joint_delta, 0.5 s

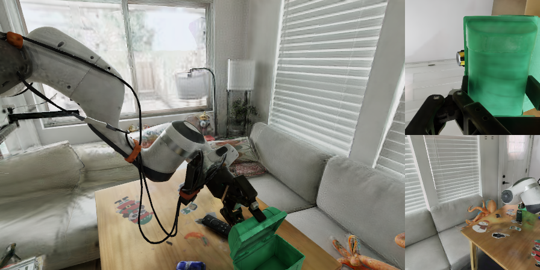R joints 24 19 -26 -115 -72 111 40, 591 -226 106, 4 -94 -34, -3 34 -94, 68. Camera 305 -489 463, 47 81 -35, 87 -50 0

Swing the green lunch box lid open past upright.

R525529492497453452553477
